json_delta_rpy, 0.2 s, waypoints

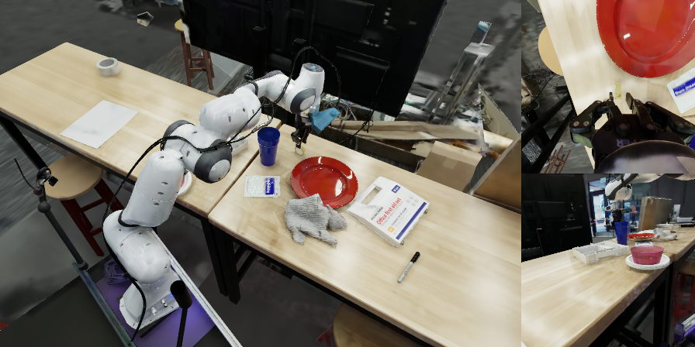R 727 14 65, -2 0 -100, -99 -11 2, 35. Camera -23 -547 959, 44 47 -76, 73 -68 0

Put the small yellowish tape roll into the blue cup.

{"arm": {"position": {"x": 0.0, "y": -0.8, "z": -12.9}, "rotation": {"roll": -0.3, "pitch": -1.0, "yaw": 0.6}}}
